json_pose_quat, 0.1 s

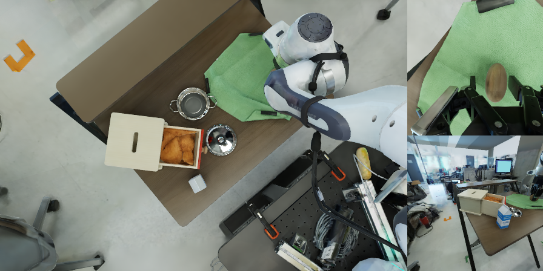R 641 -169 24, -1 0 -100, -71 70 0, 56. Camera 564 174 1003, 6 -5 -100, -61 -80 0
{"arm": {"position": [0.641, -0.169, 0.024], "rotation": [0.005, 0.387, -0.922, 0.000], "gripper": 0.056}}

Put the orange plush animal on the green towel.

{"arm": {"position": [0.640, -0.168, 0.056], "rotation": [0.004, 0.386, -0.922, 0.000]}}
